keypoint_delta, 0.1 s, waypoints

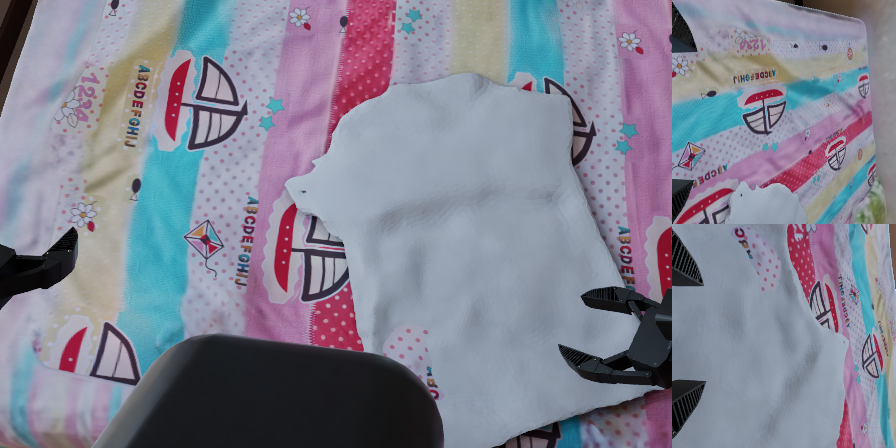R 317 968 280, -68 61 41, 50 -1 86, 74. L -342 792 360, 29 56 77, 93 2 -36, 94. Camera 1083, 0 91 40, 100 0 0

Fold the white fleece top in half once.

R488498480529530460479518460
